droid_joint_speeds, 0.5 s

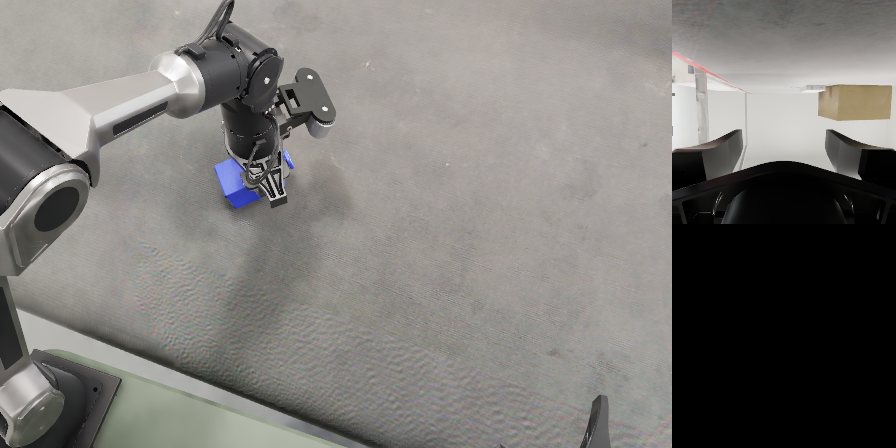R joints 5 0 1 8 18 -8, 177 -276 151, 97 13 -22, -13 99 0, 86. L joints -18 115 -74 0 58 30, 344 192 34, -1 2 -100, 74 67 0, 45. Camera 8 -33 793, 37 13 -92, 34 -94 0

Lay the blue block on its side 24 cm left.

[0.00, 0.00, 0.00, 0.00, 0.00, 0.00, 0.00, 0.00, 0.00, -0.02, 0.00, 0.01, -0.01, 0.50]
